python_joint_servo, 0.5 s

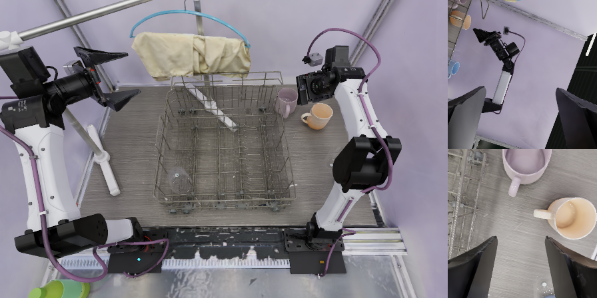R joints -4 108 106 -51 -10 -16, 471 -313 208, 61 14 -78, 27 -96 3, 60. L joints 16 77 99 -46 59 -85, 323 233 469, 70 -68 -21, 35 7 94, 89. Camera -112 -6 856, 50 1 -87, -1 -100 -1
right.servo_j([-0.064, 1.877, 1.846, -0.887, -0.179, -0.285])
right.gripper.move(0.060)
left.servo_j([0.287, 1.347, 1.729, -0.805, 1.028, -1.492])
left.gripper.move(0.089)

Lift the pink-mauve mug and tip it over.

right.servo_j([-0.074, 2.127, 1.963, -0.636, -0.044, -0.132])
right.gripper.move(0.049)
